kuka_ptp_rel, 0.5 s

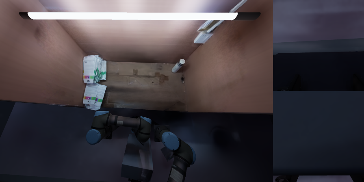R joints 237 -20 71 -92 -112 163, -453 -43 -230, 81 -9 -58, -11 -99 -1, 87. L joints -7 14 93 -194 -159 -88, -160 -79 -417, -92 11 -39, -11 -99 0, 87. Camera 214 -48 895, 25 3 -97, 4 -100 -2

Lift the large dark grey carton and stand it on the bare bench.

R: PTP_REL {A1 -1.93, A2 -4.32, A3 1.28, A4 2.59, A5 0.51, A6 0.71}
L: PTP_REL {A1 0.01, A2 -7.30, A3 6.16, A4 9.75, A5 -0.02, A6 8.93}
L: GRIP(87.3)
